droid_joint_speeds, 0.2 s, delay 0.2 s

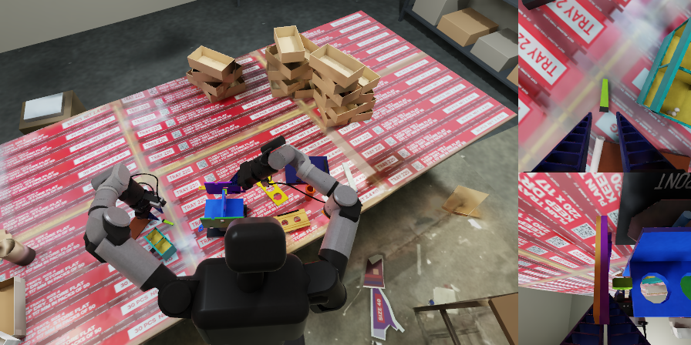R joints -89 -48 59 -77 -119 60 46, 456 70 153, 4 71 -70, -100 5 -1, 6. L joints 65 142 42 -61 -22 -80 38, 381 381 59, -14 -39 -91, -93 36 0, 32. Camera -200 -37 1220, 55 -1 -83, -6 -100 -3

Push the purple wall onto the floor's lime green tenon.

[-0.01, -0.02, 0.01, -0.11, 0.03, -0.05, 0.10, 1.00, 0.00, 0.00, 0.00, 0.00, 0.00, 0.00, 0.00, 0.69]
